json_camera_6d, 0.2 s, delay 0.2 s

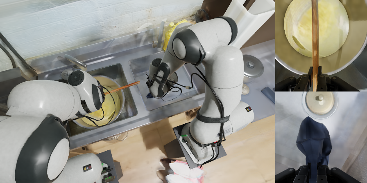R 114 4 1177, 1 47 88, 70 63 -34, 13. L -210 16 960, 8 20 98, -31 -93 21, 13. Camera 1196, 0 -40 -92
{"right": {"position": [0.114, 0.004, 1.177], "rotation": [0.714, -0.622, 0.320, 0.700, 0.627, -0.343], "gripper": 0.013}, "left": {"position": [-0.210, 0.016, 0.960], "rotation": [-0.946, 0.324, 0.012, -0.314, -0.926, 0.211], "gripper": 0.013}}

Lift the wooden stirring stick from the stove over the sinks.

{"right": {"position": [0.109, 0.024, 1.247], "rotation": [0.686, -0.652, 0.323, 0.727, 0.601, -0.333], "gripper": 0.000}, "left": {"position": [-0.209, 0.018, 0.959], "rotation": [-0.946, 0.324, 0.013, -0.313, -0.924, 0.220], "gripper": 0.000}}
